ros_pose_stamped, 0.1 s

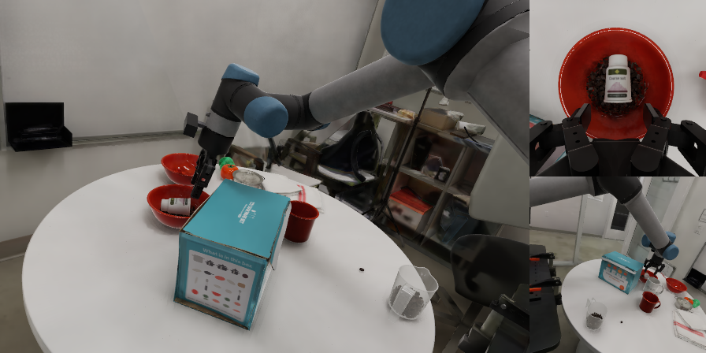R 843 14 99, 12 17 -98, 81 -59 0, 60. Camera 237 520 506, 57 -71 -40, -70 -68 22
pose: {position: {x: 0.8428, y: 0.0144, z: 0.0986}, orientation: {x: -0.886, y: -0.451, z: -0.093, w: 0.049}}
gripper: {position: 0.0599}

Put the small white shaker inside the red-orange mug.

pose: {position: {x: 0.8430, y: 0.0146, z: 0.0889}, orientation: {x: -0.885, y: -0.450, z: -0.108, w: 0.055}}
gripper: {position: 0.0598}
